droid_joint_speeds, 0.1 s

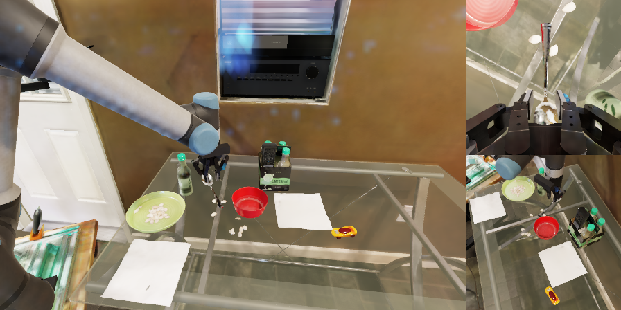R joints -168 -66 107 229 -90 103, 530 248 64, 1 -1 -100, -100 1 -1, 30. Camera 342 -405 549, 33 80 -50, 92 -39 -1

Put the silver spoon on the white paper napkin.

[0.00, 0.04, 0.01, -0.06, 0.00, 0.00, 0.65]
